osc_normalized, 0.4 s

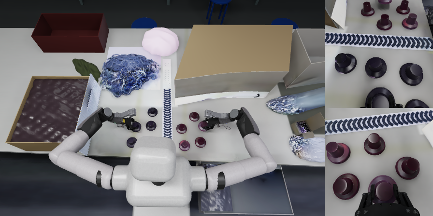R 411 -296 74, 9 60 -80, 99 -13 1, 41. L 402 189 68, 8 -60 -80, -99 -12 -1, 40. Camera -112 -23 1326, 46 2 -89, 2 -100 -1

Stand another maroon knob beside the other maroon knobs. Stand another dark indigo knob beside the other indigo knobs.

[0.019, -0.021, -0.074, 0.000, 0.001, -0.024, 0.23, 0.019, 0.022, -0.046, 0.002, 0.007, 0.020, 0.23]
